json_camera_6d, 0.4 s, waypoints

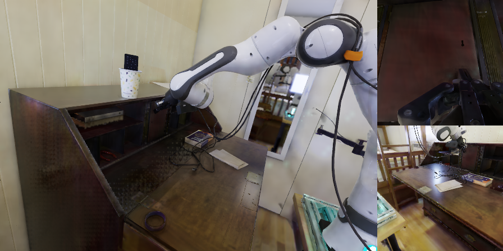R -161 -72 906, -70 45 56, -54 18 -82, 0. Camera 421, 17 -93 -32
{"arm": {"position": [-0.161, -0.072, 0.906], "rotation": [0.473, 0.873, -0.121, -0.541, 0.179, -0.822], "gripper": 0.000}}

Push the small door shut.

{"arm": {"position": [-0.143, -0.058, 0.939], "rotation": [0.571, 0.816, -0.091, -0.487, 0.247, -0.838], "gripper": 0.000}}
